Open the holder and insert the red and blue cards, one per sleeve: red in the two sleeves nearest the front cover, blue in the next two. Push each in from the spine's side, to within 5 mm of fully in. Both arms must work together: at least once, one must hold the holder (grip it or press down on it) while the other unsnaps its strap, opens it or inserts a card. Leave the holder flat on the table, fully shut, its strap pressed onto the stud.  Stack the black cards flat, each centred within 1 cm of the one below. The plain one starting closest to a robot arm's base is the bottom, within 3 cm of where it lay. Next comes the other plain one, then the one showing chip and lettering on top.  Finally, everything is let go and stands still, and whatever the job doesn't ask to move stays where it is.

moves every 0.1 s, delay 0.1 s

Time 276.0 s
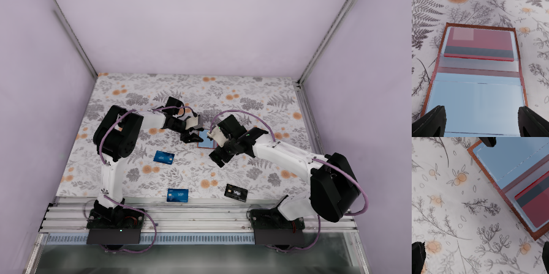C561 R520690338468591528563498578092 L502705360584554491495492400058

R480502478499469499500 L471496503506502492500
R479502479498468499500 L470498502506502492500
R479502480498468499500 L481498499505502495500
R479502480498468499500 L491498496503503496500
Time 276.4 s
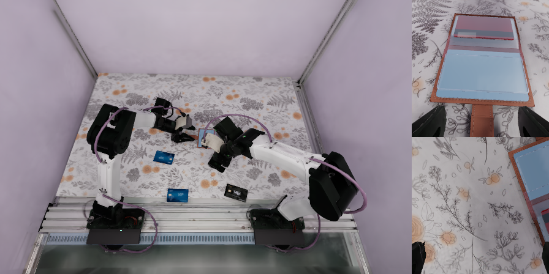C561 R515690332464591518539497592092 L492706362587548494495495400058

R479503478498468500500 L500498494502503498500
R479503478498468500500 L502498493
R479503478498468500500 L503499493
R480503478498468500500 L503499494
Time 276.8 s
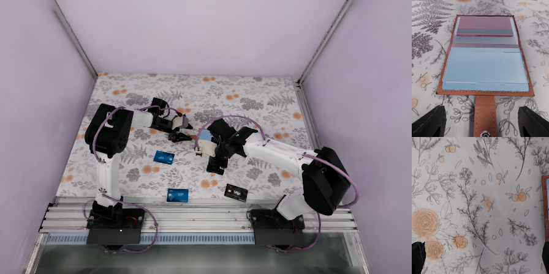C561 R509691328462592508513497599092 L490705363588547494494499400058

R480503477498468500500 L502499494
R481504477498468500500 L501499496
R481505476497468500500 L501498497
R482505476497468500500 L502497499
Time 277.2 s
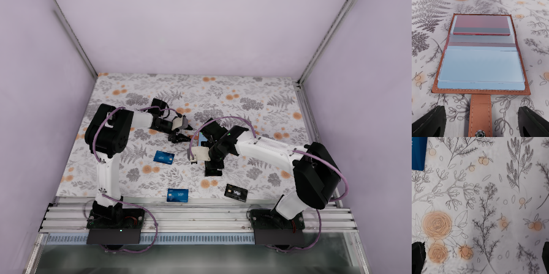C561 R504692323462593498484496599092 L490706361588547493493497400058

R482505476497468499500 L502497500
R483505475496468499500 L502497500
R483505475496469499500 L501496501
R484506475496469499500 L501497501
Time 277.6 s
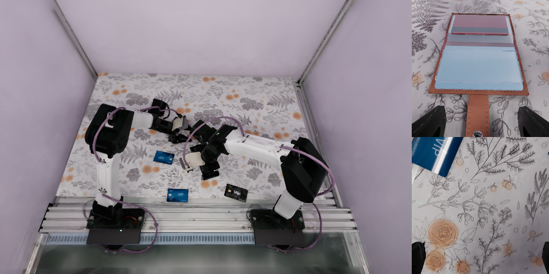C561 R498693319466593488457496590092 L490706361588547492493497400058

R486507474496469499500 L500497501
R486508474496469499500 L500497501
R487508474495469499500 L500497501
R487508474495469498500 L500498501
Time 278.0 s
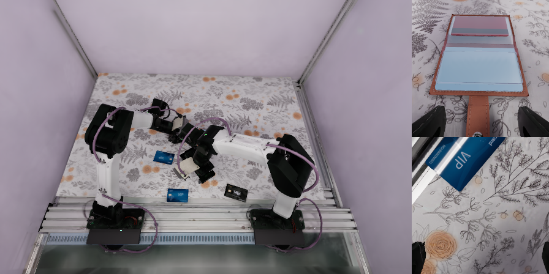C561 R492695314472594479434497575092 L490705361588546493493498400058

R487508474495469498500
R488508474495469498500
R490508473495469497500
R491509473494469497500
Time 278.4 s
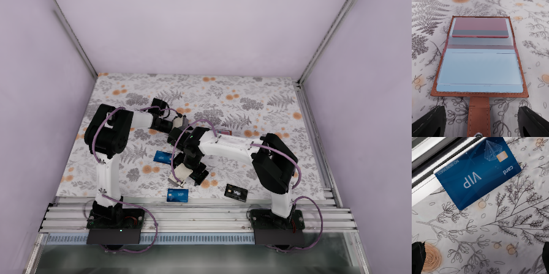C561 R486697310480594473416497554092 L490705361588546493493498400058

R492509474494471497500
R495509476494474497500
R498507479494478496500
R502505483495484496500
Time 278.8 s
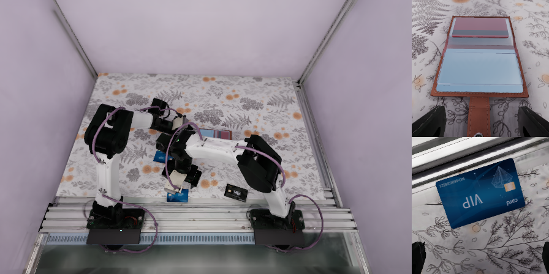C561 R481700305488594469405498530092 L490705361588546493493498400058

R503504485495487496500
R504504485495488496500
R503505485495487496500
R502506485496487496500
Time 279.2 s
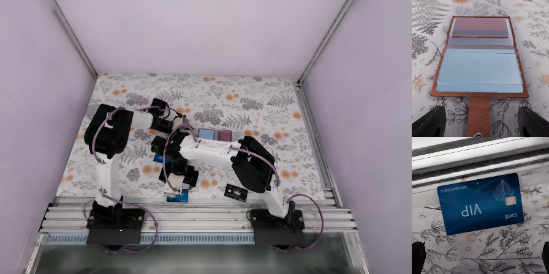C561 R479700303493594467402499518092 L490705361588546493493498400058

R502507485496487496500
R504506487496490495500
R506505490496493495500
R509504492496496495500
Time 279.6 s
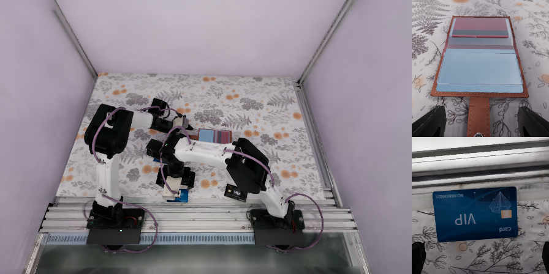C561 R477701301496594466400499508092 L490705361588546493493498400058

R510503493496497496500
R509503493497498496500
R509503493497498496500
R508503494497499496500
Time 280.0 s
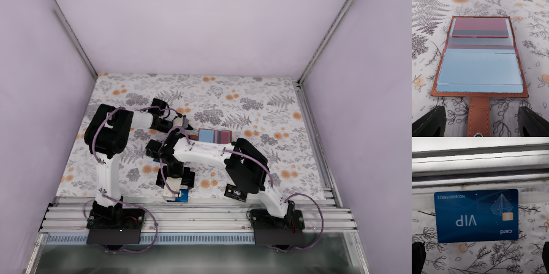C561 R477701300497594466400499506092 L490705361588546493493498400058

R507503494497499497500
R504503495498500498500
R502502496
R501501497
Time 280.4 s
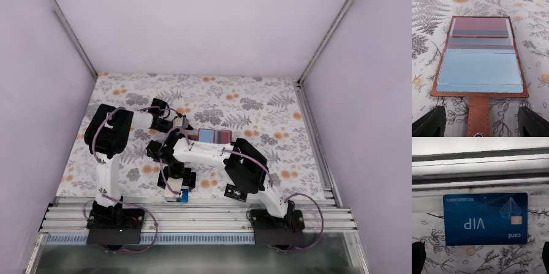C561 R479702299500593464400502505092 L490705361588546493493498400058

R501501497
R501501498
R501501498
hold
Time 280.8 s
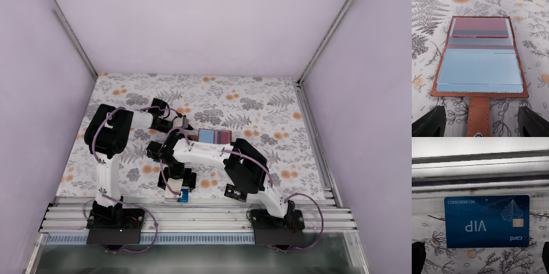C561 R479702299501593464400503505092 L490705361588546493493498400058

hold
hold
R498499501
R498499501
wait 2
R497507501500499500500
R497513501500498500500
R496517502
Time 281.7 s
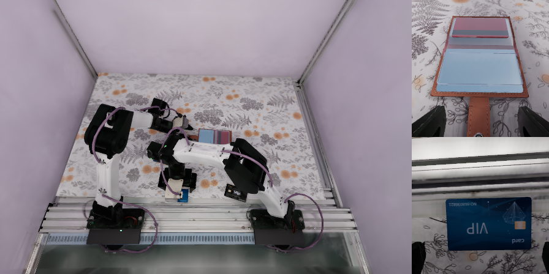C561 R480703298501593463400503505092 L490705361588546493493498400058

R495516502500497501500
R496514502501497502500
R497512502501497502500
R498511501
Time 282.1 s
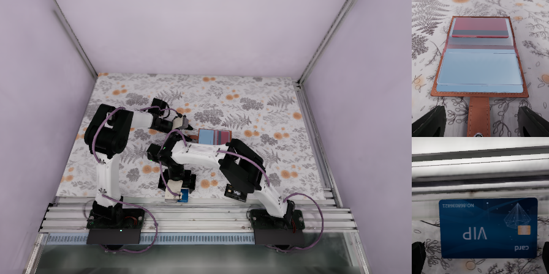C561 R479707299502593463400504505092 L490705361588546493493498400058

R498508502
R498507501
R498508501
R499510501
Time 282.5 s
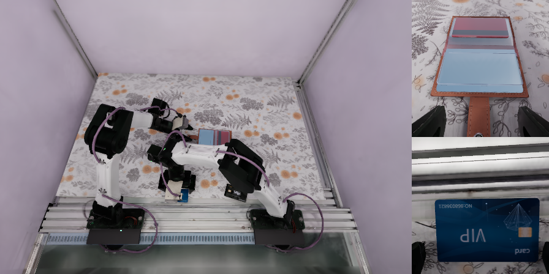C561 R479708299502593463400503504092 L490705361588546493493498400058

R499512501
R500513501
R499510502
R499508502
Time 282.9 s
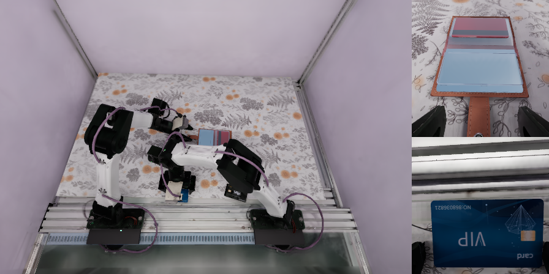C561 R479710299502593463400504504092 L490705361588546493493498400058

R499506502
R499506502
R500506501
R500506501
R500505501
